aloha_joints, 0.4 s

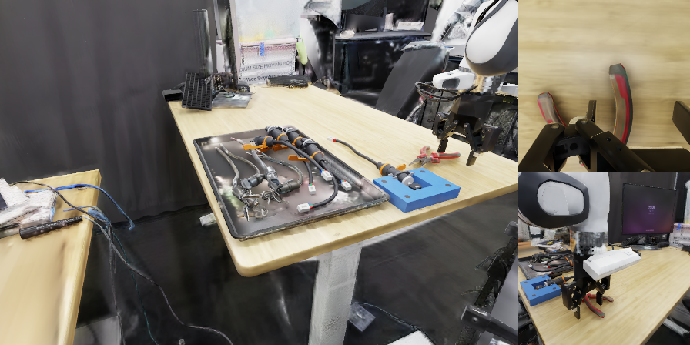R joints -51 16 14 -144 -11 158 -101, 371 -268 16, -1 0 -100, -95 32 1, 75. Camera 206 534 346, 66 -58 -48, -67 -74 -3
[-0.896, 0.275, 0.242, -2.514, -0.198, 2.752, -1.756, 0.84]

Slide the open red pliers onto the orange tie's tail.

[-0.903, 0.270, 0.253, -2.517, -0.182, 2.752, -1.774, 0.84]
